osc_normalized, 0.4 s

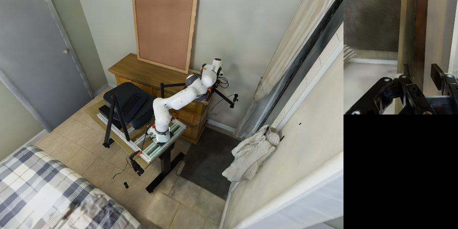R 23 742 173, 1 -1 -100, -95 -31 0, 38. Camera 652 -603 1281, -46 51 -73, 74 67 0

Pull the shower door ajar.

[0.004, -0.002, 0.404, -0.001, 0.006, -0.003, 0.16]
